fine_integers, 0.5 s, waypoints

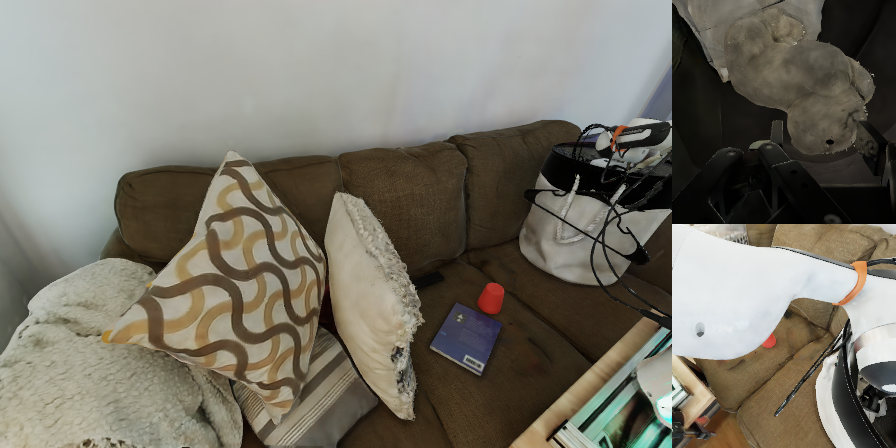R 419 -620 263, -8 13 -99, -98 -20 6, 56. Camera 85 724 881, 68 -45 -58, -52 -85 6
41883,-62002,26341,-23881,19476,2325,5637

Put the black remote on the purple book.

41794,-63467,26721,-23993,19615,1659,6674
